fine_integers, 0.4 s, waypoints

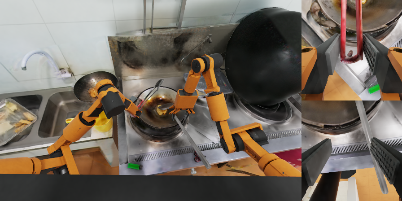R 444 -167 226, -4 2 -100, 5 -100 -2, 56. L 457 57 245, 32 -22 -92, -53 -84 1, 30. Base. Camera 59 0 858, 62 -3 -79, 0 -100 4
44416,-16724,22559,-31239,-738,660,5644,45729,5651,24533,28507,-8232,5721,3026,0,0,0

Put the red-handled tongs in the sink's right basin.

43844,-21086,19912,-30842,-5812,670,5770,50187,15629,27288,29386,-6484,5186,0,-16,-39,11
